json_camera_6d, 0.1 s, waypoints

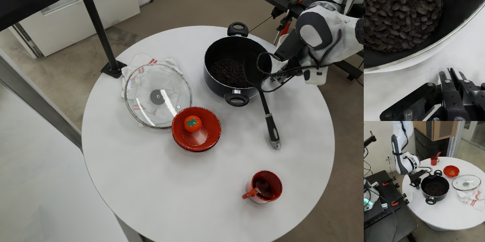R 357 -167 907, -30 17 94, 63 -71 33, 6. Camera 758, -1 -45 -90
{"arm": {"position": [0.357, -0.167, 0.907], "rotation": [-0.719, -0.687, -0.105, 0.626, -0.705, 0.332], "gripper": 0.006}}

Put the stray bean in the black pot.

{"arm": {"position": [0.379, -0.176, 0.835], "rotation": [-0.718, -0.687, -0.109, 0.620, -0.703, 0.349], "gripper": 0.000}}
